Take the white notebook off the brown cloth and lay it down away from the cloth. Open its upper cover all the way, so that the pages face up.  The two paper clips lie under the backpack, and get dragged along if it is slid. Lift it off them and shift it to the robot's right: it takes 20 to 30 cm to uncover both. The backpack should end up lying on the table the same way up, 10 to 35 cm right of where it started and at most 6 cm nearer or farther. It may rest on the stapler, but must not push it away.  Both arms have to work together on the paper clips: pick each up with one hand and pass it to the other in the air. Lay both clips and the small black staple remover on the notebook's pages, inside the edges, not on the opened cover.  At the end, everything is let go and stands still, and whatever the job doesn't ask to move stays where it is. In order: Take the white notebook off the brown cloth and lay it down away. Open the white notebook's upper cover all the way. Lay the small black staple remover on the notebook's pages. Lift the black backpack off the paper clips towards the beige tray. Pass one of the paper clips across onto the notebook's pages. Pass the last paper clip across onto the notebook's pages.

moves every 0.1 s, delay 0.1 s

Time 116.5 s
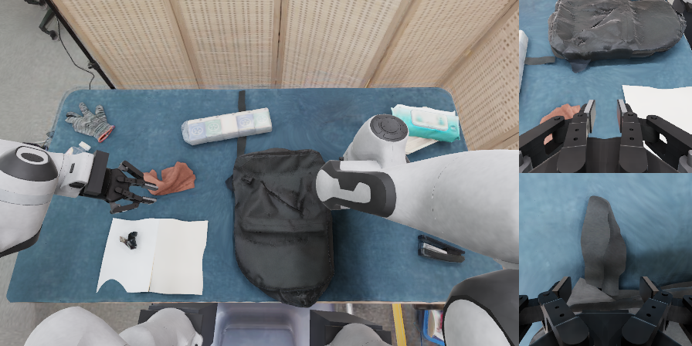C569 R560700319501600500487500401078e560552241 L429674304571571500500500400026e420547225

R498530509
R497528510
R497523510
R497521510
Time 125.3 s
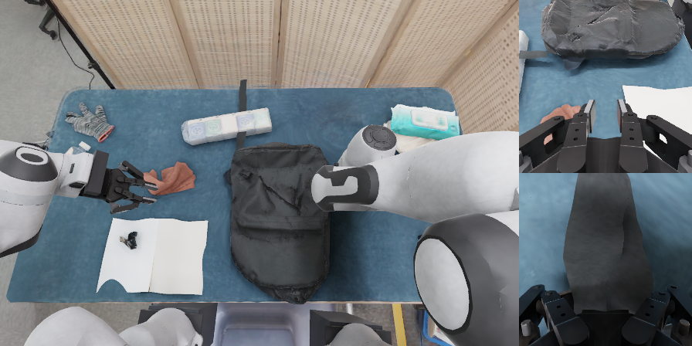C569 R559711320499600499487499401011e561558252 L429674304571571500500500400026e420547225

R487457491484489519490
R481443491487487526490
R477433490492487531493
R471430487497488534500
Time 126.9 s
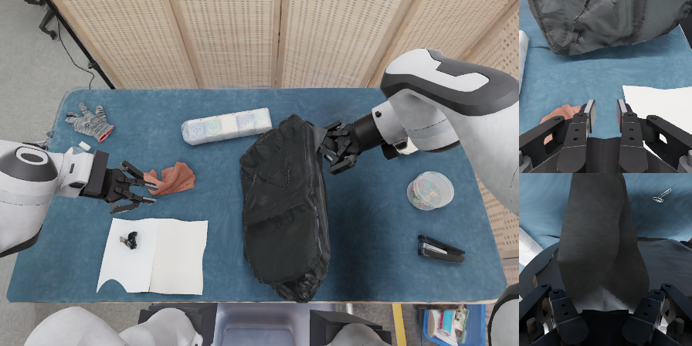C569 R536661326426566486508488401000e568551238 L429674304571571500500500400026e420547225

R568480497499481505500
R568486500499480507500
R566489503499479507500
R563490504498479507500
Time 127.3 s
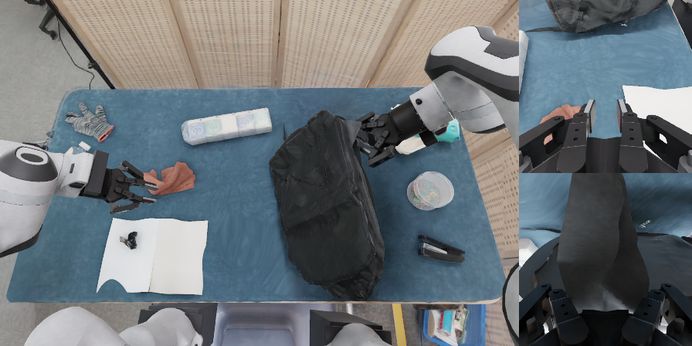C569 R555658328429568480516489402000e573553241 L429674304571571500500500400026e420547225

R561488504498479507500
R550484501498481506500
R542483498498482506500
R525482493498486505500
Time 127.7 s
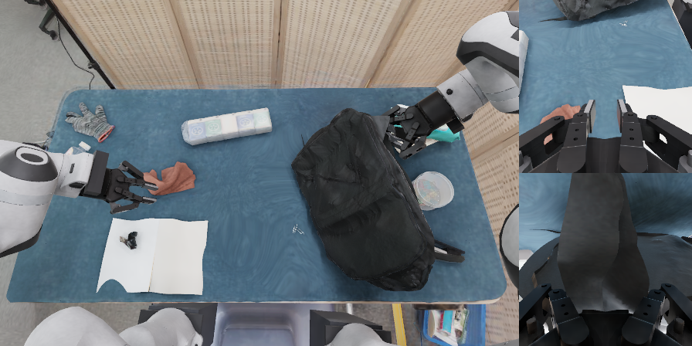C569 R576660334431567471529489405000e583562253 L429674304571571500500500400026e420547225

R512481488498488505500
R503481484499490504500
R500480482499490504500
R499479481499491504500
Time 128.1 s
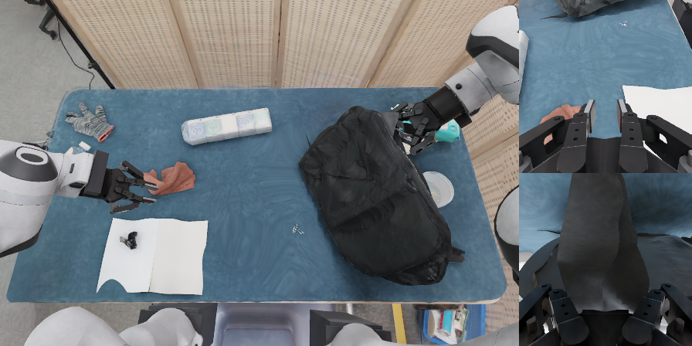C569 R581661336432566469532489406000e586566257 L429674304571571500500500400026e420547225

R499479481499491503500
R498480482498492503500
R496483483498494503500
R495486486498496503500
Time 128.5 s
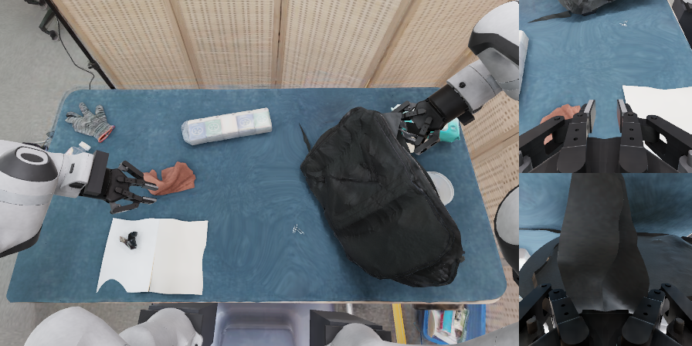C569 R582658334433565465538490408000e586566257 L429674304571571500500500400026e420547225

R495491489498498502500
R496495493
R497499495
R498502497
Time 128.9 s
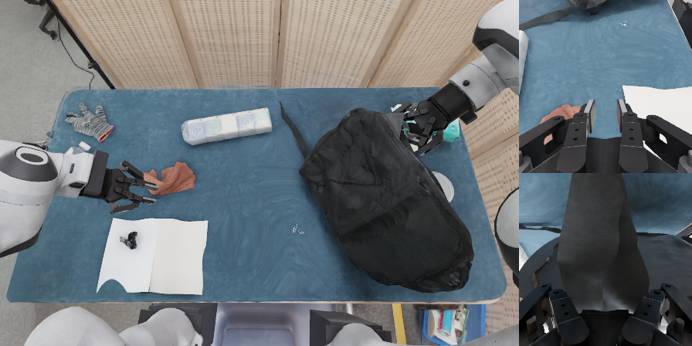C569 R581655332433563462541489409000e585565256 L429674304571571500500500400026e420547225

R499503498
R499502498
hold
hold
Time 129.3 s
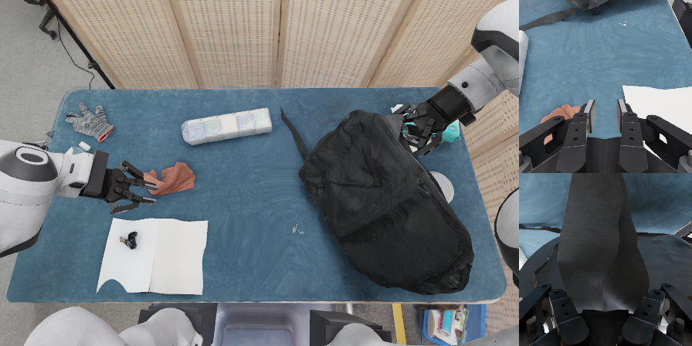C569 R581655331432563461541488409000e585565256 L429674304571571500500500400026e420547225

hold
R500500502
R500500502
R500501502
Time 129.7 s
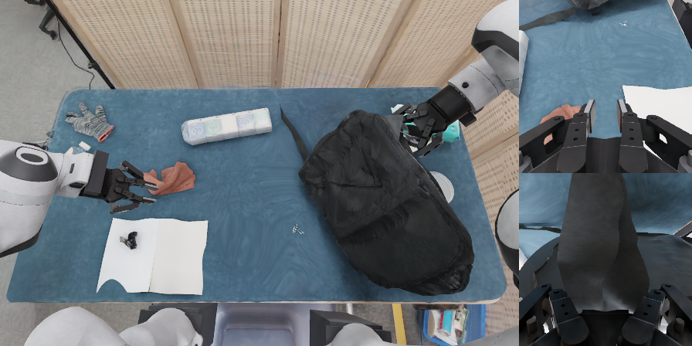C569 R580655331432563462541489409000e585565256 L429674304571571500500500400026e420547225

R500502502
R500502502
hold
hold
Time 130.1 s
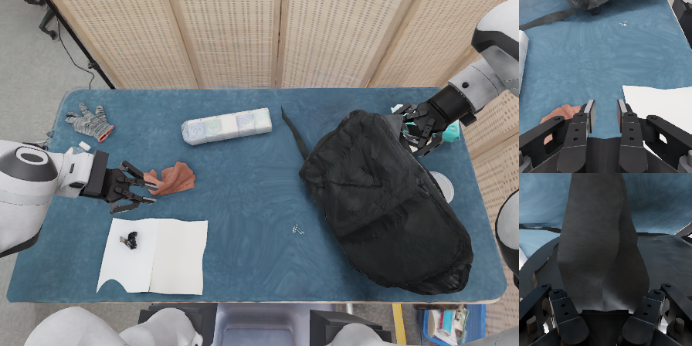C569 R581655331433563462541489409000e585565256 L429674304571571500500500400026e420547225

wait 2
R499509501
R499518502
R498531502
R498542502500501501500
R505548504501501496500
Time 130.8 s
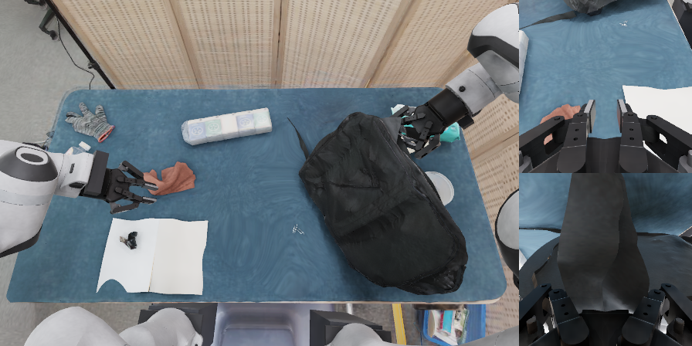C569 R581659331433564463539489409000e585565256 L429674304571571500500500400026e420547225

R513549506502500492500
R522548508504499486500
R529546508505498481500
R532545508505498478500
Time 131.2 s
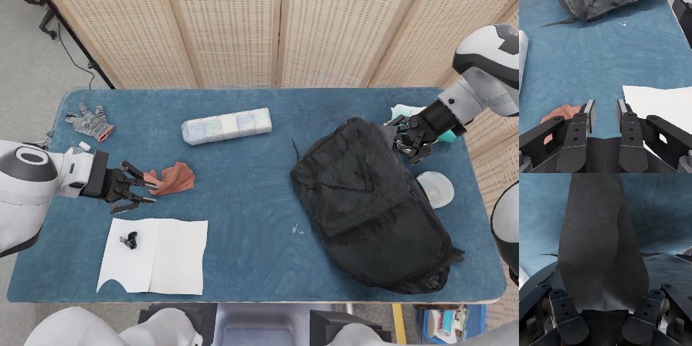C569 R584671332438571467536488408000e585567258 L429674304571571500500500400026e420547225

R532543508505498477500
R531543506505499476500
R530542505504499475500
R528542503504500474500
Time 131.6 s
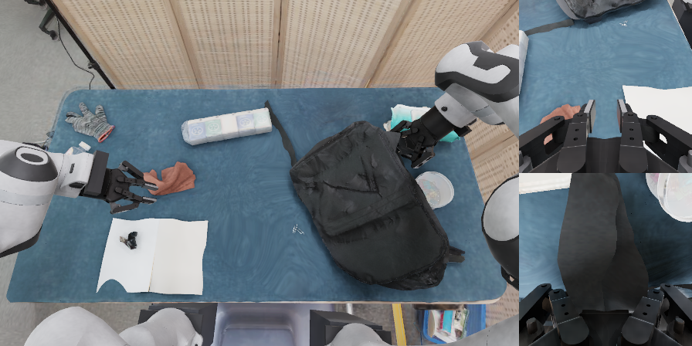C569 R594683335455585472535488407000e583567258 L429674304571571500500500400026e420547225

R526541503504500474500
R523539502505500474500
R521537501505500475500
R518534501504500478500
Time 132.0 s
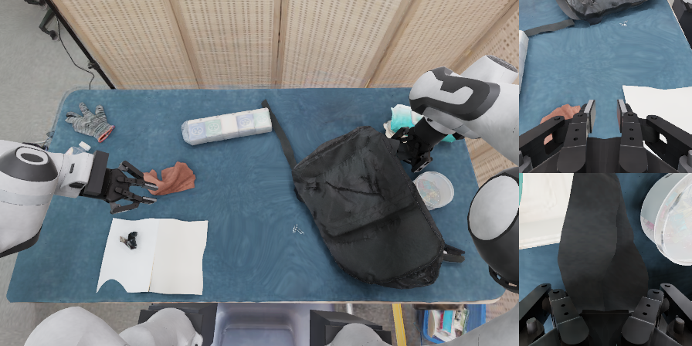C569 R602695337478595478531485406000e580567260 L429674304571571500500500400026e420547225

R516531501504500480500
R514528501504499482500
R513527503503499483500
R510521503502499488500
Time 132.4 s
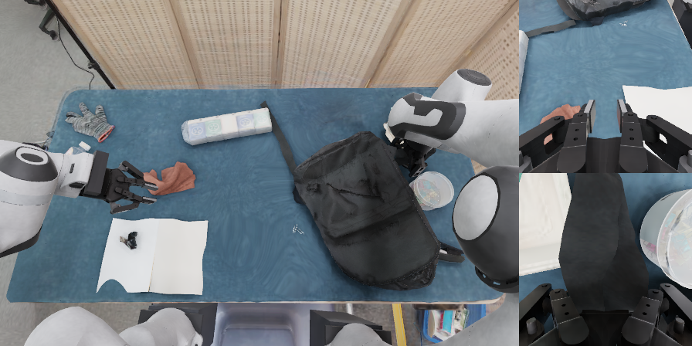C569 R606703337496598482527484405000e577567261 L429674304571571500500500400026e420547225

R507516504501499492500
R506511504500499495540
R506509505500499496540
R506508505500499497540
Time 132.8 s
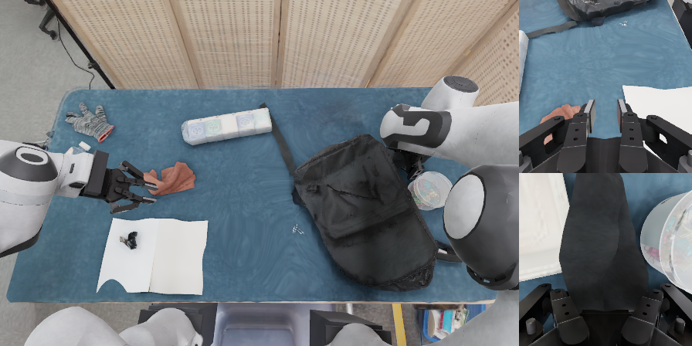C569 R607706336502599484526484405008e575567262 L429674304571571500500500400026e420547225

R506508505500499497540
R505508505500499497540
R504506505500499498533
R502504504500500499521
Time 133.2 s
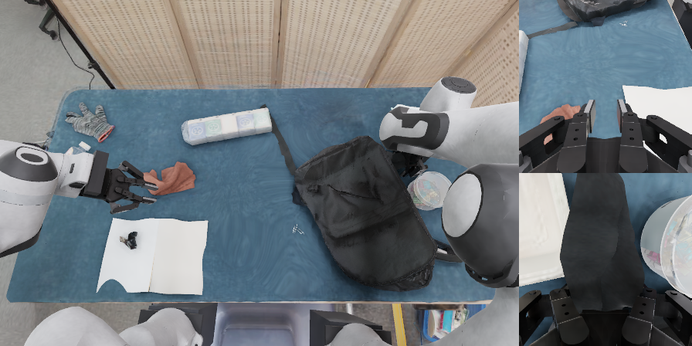C569 R608707337504599484527483405057e575568262 L429674304571571500500500400026e420547225

R501502504500500500509
R501501503
hold
hold
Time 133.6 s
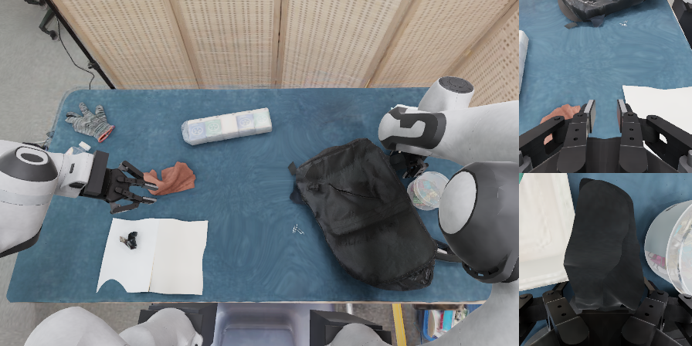C569 R608708338505599484527483405072e575569263 L429674304571571500500500400026e420547225

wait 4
R500490499
R500479499
R499461499
R499443497
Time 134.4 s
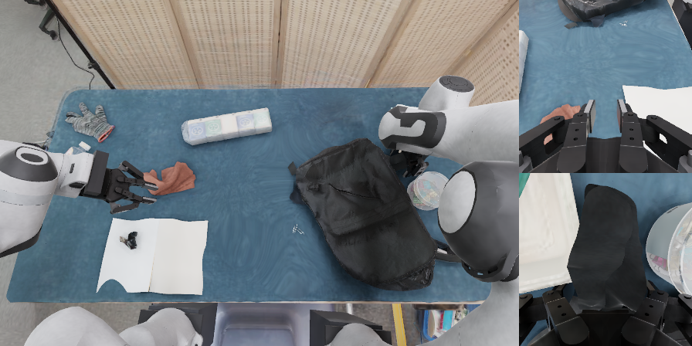C569 R609707339505599484527483405072e575568263 L429674304571571500500500400026e420547225

R498429495
R497420493
R491420488
R484424484
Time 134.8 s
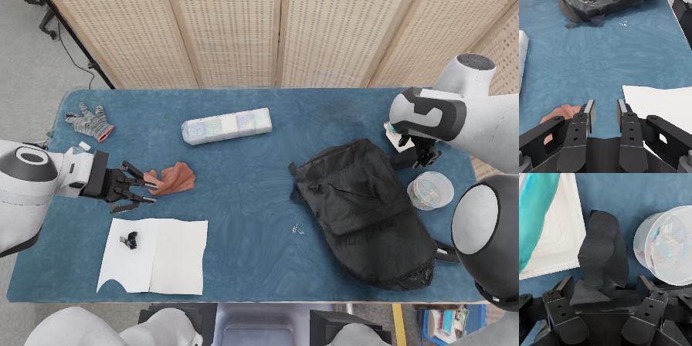C569 R609690340505599484526483405072e573562256 L429674304571571500500500400026e420547225

R465439473
R448452463
R431470451
R420483443
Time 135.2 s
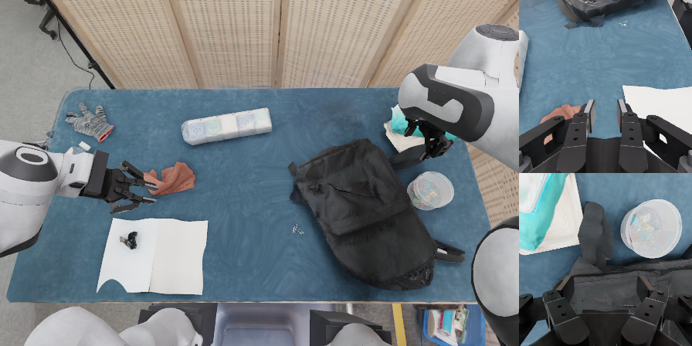C569 R602673337505599484526484405072e570555245 L429674304571571500500500400026e420547225

R416490438
R417492437
R420491438
R423491441
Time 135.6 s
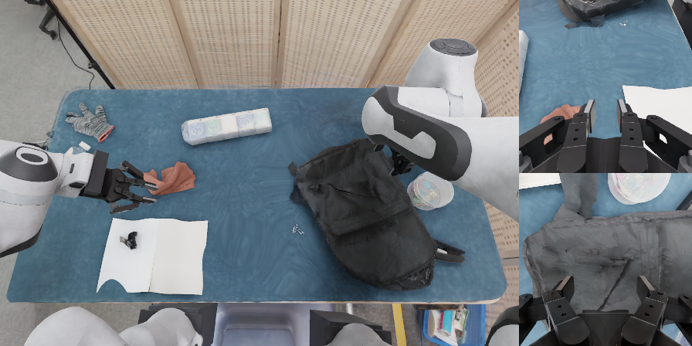C569 R577670323504598482526481405072e564549232 L429674304571571500500500400026e420547225

R424492442
R424494442503500501500
R432500446504507501495
R441505449505514501495
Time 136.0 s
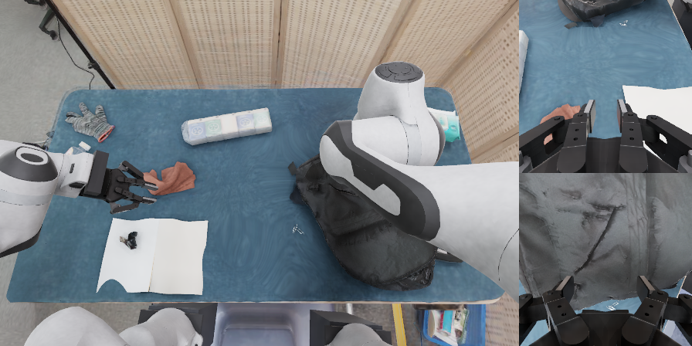C569 R555669310507598482526480405072e561546219 L429674304571571500500500400026e420547225

R456509456507525501487
R466511462508533501492
R474513465509538501484
R477513467509539501492
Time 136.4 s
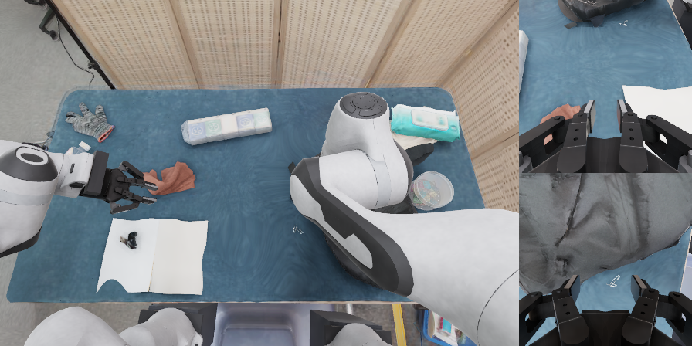C569 R541672299504599485502485401059e559545211 L429674304571571500500500400026e420547225

R479515467509540500484
R480516467509540500491
R483517470509540499484
R486517472509540499491
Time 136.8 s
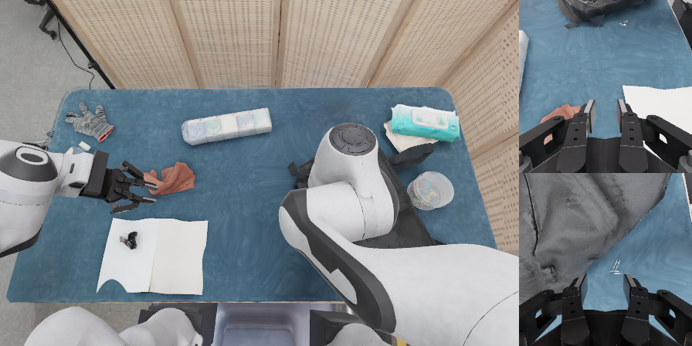C569 R533678293501600492462493408042e558545206 L429674304571571500500500400026e420547225

R488523474508532499490
R491530476506524500500
R496541481504515500500
R500551486502508501500
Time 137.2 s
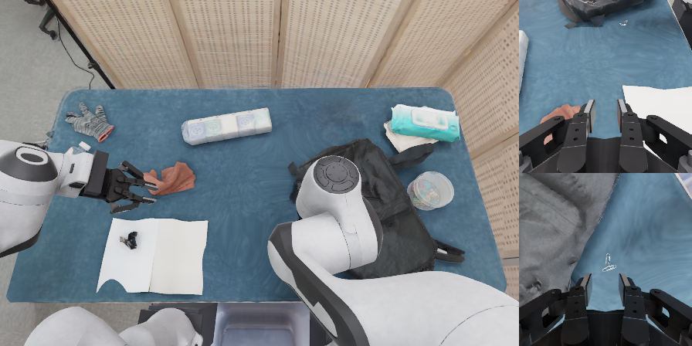C569 R528685287501600499436500424032e555545205 L429674304571571500500500400026e420547225

R502554491500504501500
R502554494
R501547496
R500540497
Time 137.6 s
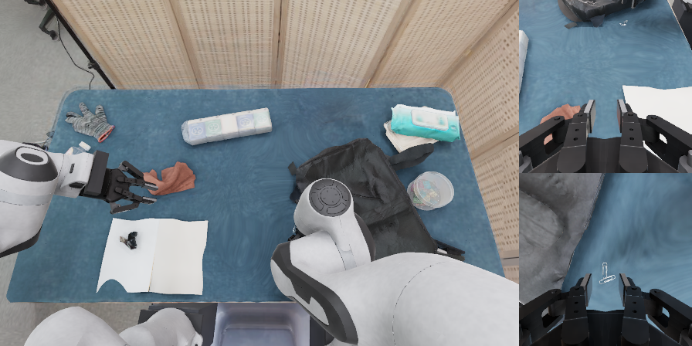C569 R529697285501600501432502427032e554546217 L429674304571571500500500400026e420547225

R498526498
R498515500
R499506501
R500502501
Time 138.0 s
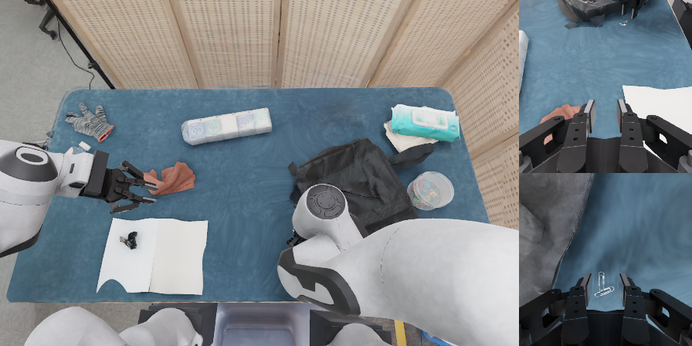C569 R528705284501600499432500427032e554548229 L429674304571571500500500400026e420547225

hold
R502501499
R502501499
R502502498
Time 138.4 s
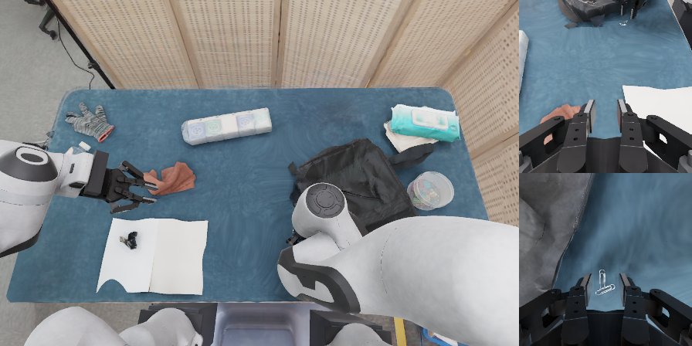C569 R528705285500600499432500427032e554549230 L429674304571571500500500400026e420547225

R501502498
R500502497
R499502497
R499501497
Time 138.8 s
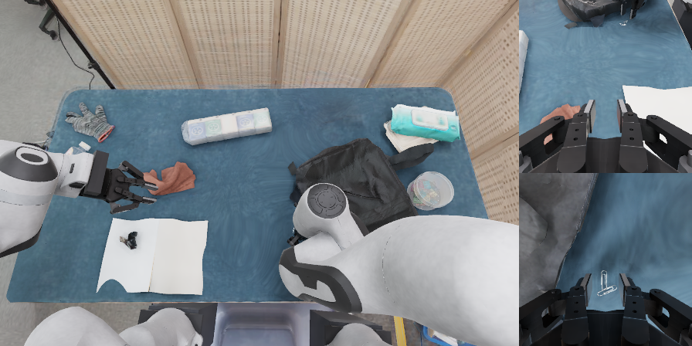C569 R529706285500600500432500427032e554549230 L429674304571571500500500400026e420547225

hold
hold
hold
hold
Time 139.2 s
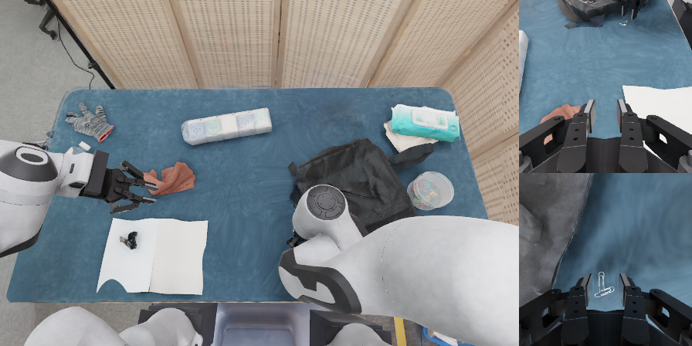C569 R528706284500600500432500427032e554549230 L429674304571571500500500400026e420547225

R501502501
R502504501
R503507500500499500493
R504509500500499500493
R505510500500499500490
R505511501
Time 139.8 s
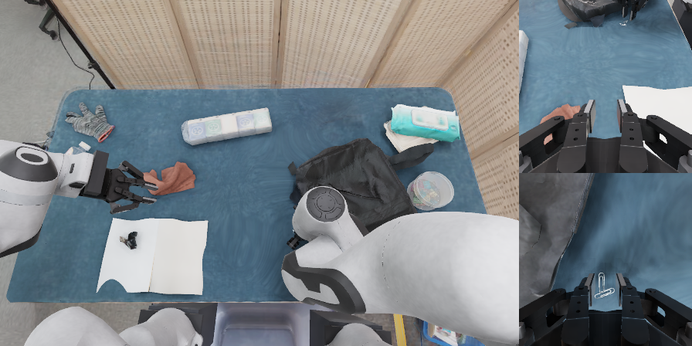C569 R529707284501600500432501426025e555549232 L429674304571571500500500400026e420547225

R504509501
R502506501
R500504502
R500503502
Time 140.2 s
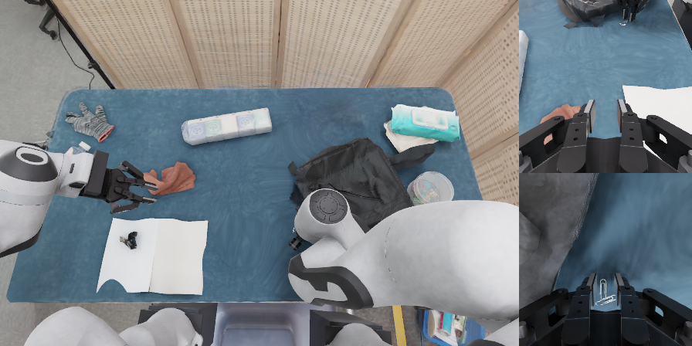C569 R530709284500600500433500426021e556550235 L429674304571571500500500400026e420547225

R500502503
R500503503
R500503503
R500504503
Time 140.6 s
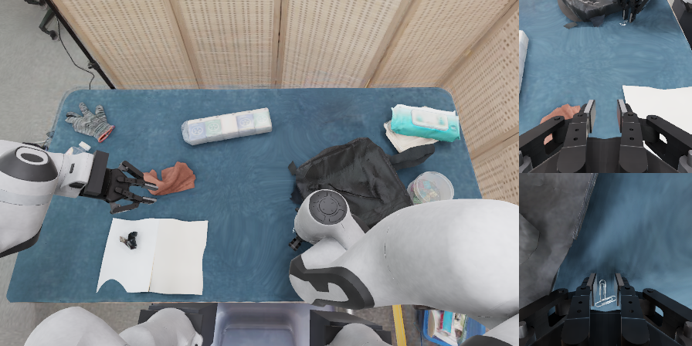C569 R530710283500600500433500426021e556550236 L429674304571571500500500400026e420547225

R500504503
R500504503
R500504504
R500504504
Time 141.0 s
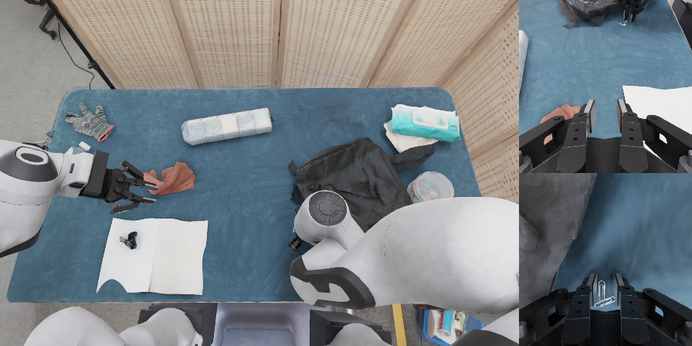C569 R529710283500600500433500426021e555551236 L429674304571571500500500400026e420547225

R500504504
R500505504
R500505504
R501505504
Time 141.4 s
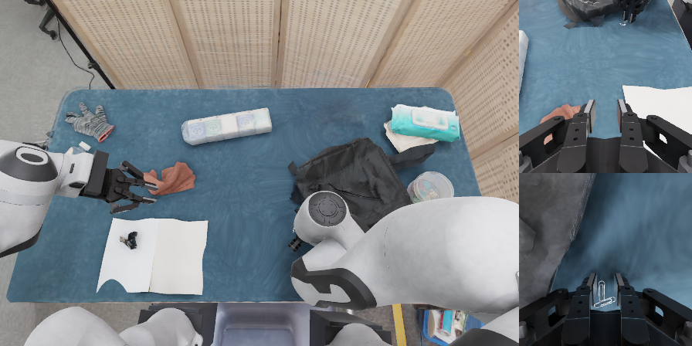C569 R529710283500600501433501426021e555551236 L429674304571571500500500400026e420547225

R501505504
R501505504
R501505504
R501505504
R501505504
R501505504
R501505504
R501505504
R501505504
R501505504
R501505504
R501503504
R501502504
R501502504
R501502504
R501502504499500500478
R501502504499500500478
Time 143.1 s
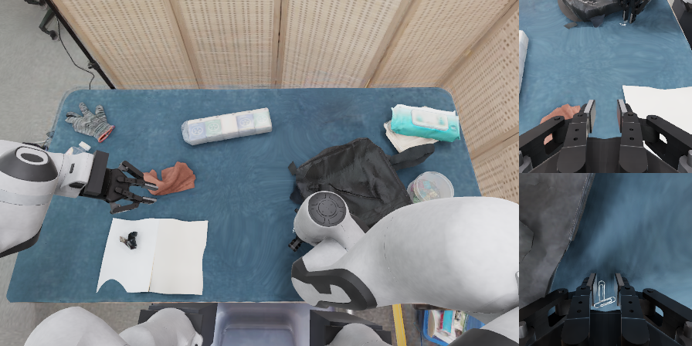C569 R529710283500600501433501426021e555551236 L429674304571571500500500400026e420547225

R501501504499500500479
R505498507499502500494e501500499
R507498507499502500494
R504499505499501500494
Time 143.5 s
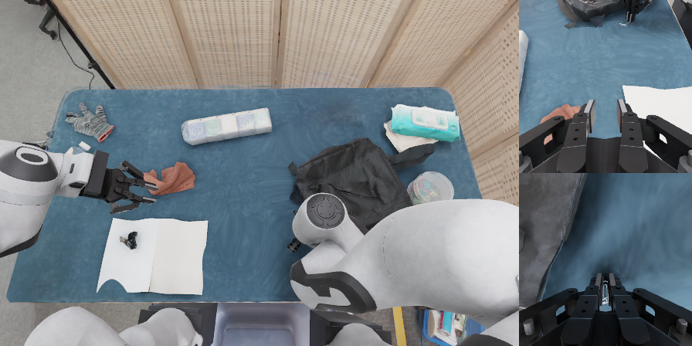C569 R529710282500600501433500426006e555550236 L429674304571571500500500400026e420547225

R501499504
R501499504
R501499504
R501499504
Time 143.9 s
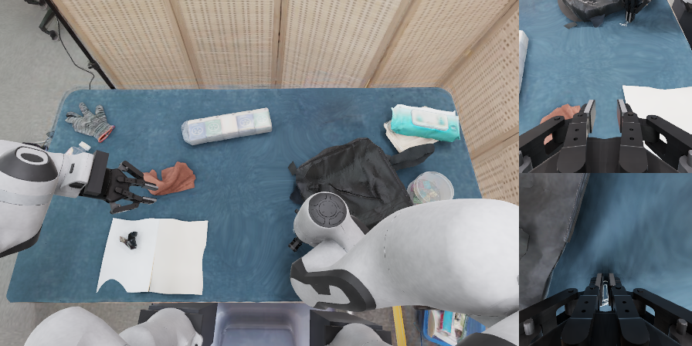C569 R529710283500600501432500427006e555550236 L429674304571571500500500400026e420547225

R501489503
R500480502
R499466504
R500452506501498497494
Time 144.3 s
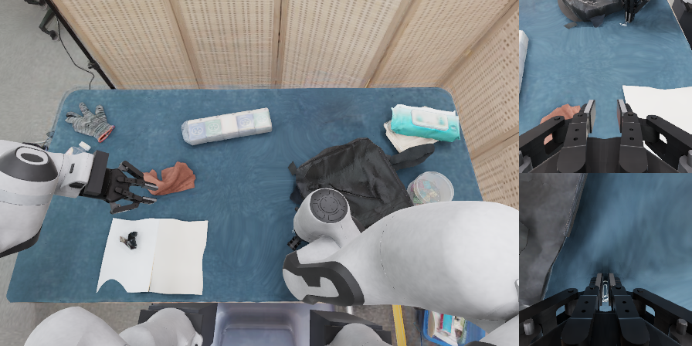C569 R528709283498600498432497427006e555550234 L429674304571571500500500400026e420547225

R503451507502498496494
R500454510505494502494
R496460511507490508494
R490468513508485513494 L511497502
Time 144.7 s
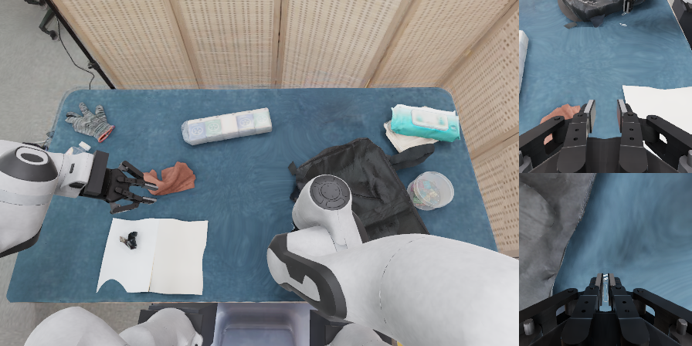C569 R526698287496600499434497425006e553547221 L429674304571571500500500400026e420547224

R487474515508483515494 L522495504
R485478515507484514494 L536493506
R483480517507486514494 L545491506
R482482517506488513494 L548491506
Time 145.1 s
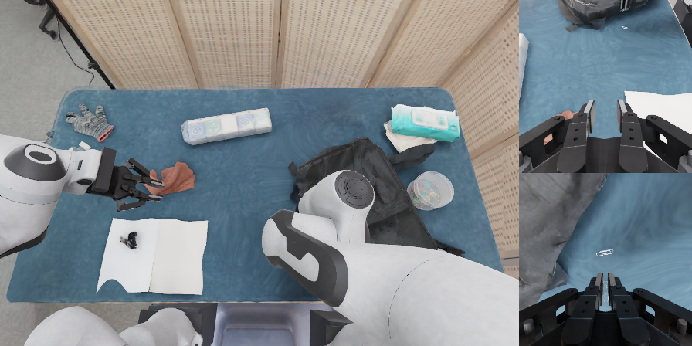C569 R522693291482598504446494416006e554546216 L433673306570571500500500400026e419547223

R482483516505488513494 L549491506
R482484516505488512494 L549491507
R481485517505488512494 L549491508
R485489513503491510494 L538493506
